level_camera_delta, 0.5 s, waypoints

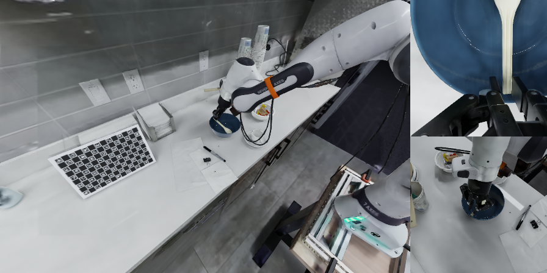R 78 528 635, -22 95 19, -65 0 -76, 21. Camera 601, 1 74 67, 100 -1 0

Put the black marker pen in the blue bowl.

R499474455496500496499
